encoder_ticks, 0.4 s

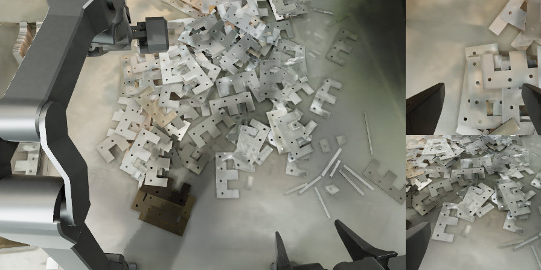R joints 6 7 47 -74 -4 -2, 105 -148 208, 81 16 -56, 18 -98 -2, 86. L joints -3 118 103 -58 -10 -9, 469 172 110, 31 15 -94, 13 -98 -11, 60. Camera 139 6 615, 27 -1 -96, 0 -100 1
2117,2131,2583,1205,2001,2029,86,2010,3388,3225,1391,1938,1951,60

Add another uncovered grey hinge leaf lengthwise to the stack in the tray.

2117,2131,2583,1205,2001,2029,86,1858,3503,3382,1365,1961,2098,60
